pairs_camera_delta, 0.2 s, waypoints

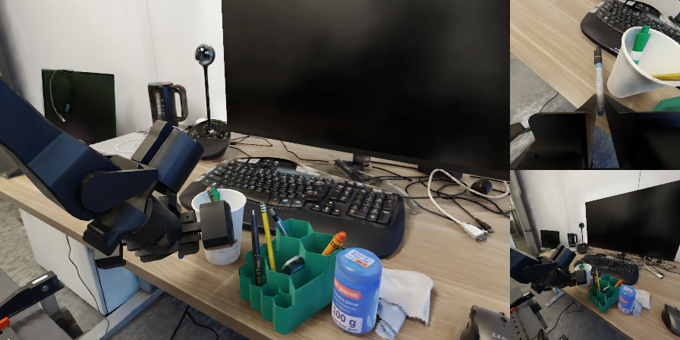R -116 117 521, 9 40 91, 98 -18 -2, 8. Camera 358, -2 -93 -37

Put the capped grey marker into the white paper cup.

position x=-6 y=-24 z=-18 rotation rx=-1.0 ry=+2.1 rz=-6.4 grip=-8
